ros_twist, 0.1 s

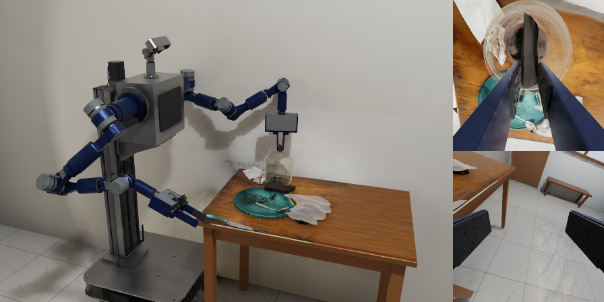R 391 -396 123, 92 1 -38, 12 -96 26, 86. L 533 279 191, 1 0 -100, 97 25 0, 18. Camera 947 -1614 875, -32 88 -34, 94 34 0

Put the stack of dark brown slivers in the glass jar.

right_twist: {linear: {x: 0.000, y: 0.000, z: 0.000}, angular: {x: 0.00, y: 0.00, z: 0.00}}
right_gripper: {position: 0.086}
left_twist: {linear: {x: 0.005, y: 0.002, z: -0.236}, angular: {x: 0.00, y: 0.00, z: 0.00}}
left_gripper: {position: 0.016}
